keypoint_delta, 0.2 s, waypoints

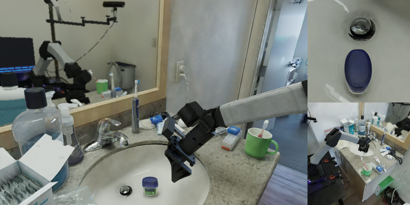R 91 429 510, -61 79 9, 17 2 99, 62. Camera 396, 1 34 94, 100 -4 0

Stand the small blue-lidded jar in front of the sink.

R481506508500499505499499496
